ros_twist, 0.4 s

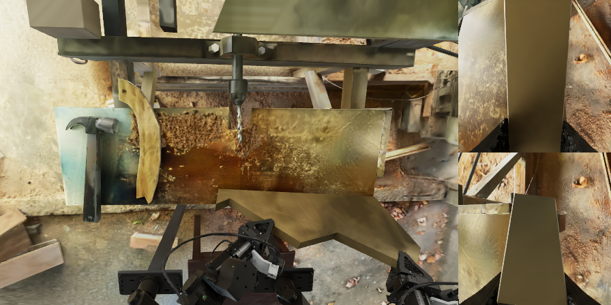R 205 -464 187, 41 -30 -86, -90 3 -44, 30. L 256 -147 111, 29 -75 -59, -89 2 -46, 34. Camera 579 -21 708, -19 -3 -98, 0 -100 3

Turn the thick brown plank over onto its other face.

right_twist: {linear: {x: 0.085, y: -0.013, z: 0.030}, angular: {x: -0.35, y: 0.52, z: -0.15}}
right_gripper: {position: 0.024}
left_twist: {linear: {x: 0.051, y: -0.006, z: 0.017}, angular: {x: 0.01, y: 0.51, z: -0.01}}
left_gripper: {position: 0.020}
